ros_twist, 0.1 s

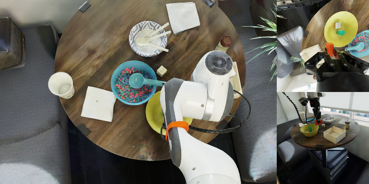R 565 -140 142, 3 0 -100, 36 93 1, 29. Camera 299 90 1255, 25 -3 -97, -11 -99 0

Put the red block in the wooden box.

twist: {linear: {x: 0.137, y: -0.245, z: -0.011}, angular: {x: -0.01, y: 0.00, z: 0.69}}
gripper: {position: 0.000}
